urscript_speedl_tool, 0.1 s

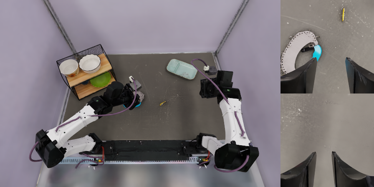R 336 770 434, -10 76 64, 99 0 15, 28. L -48 759 392, 69 54 48, 58 -1 -81, 49. Camera 960, -3 87 49, 100 3 0

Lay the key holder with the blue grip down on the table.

speedl(in_tool([0.000, 0.000, 0.000, 0.00, 0.00, 0.00]), a=5) # right
rq_move(174) # right
speedl(in_tool([-0.004, -0.004, -0.015, 0.00, 0.00, 0.00]), a=5) # left
rq_move(116) # left
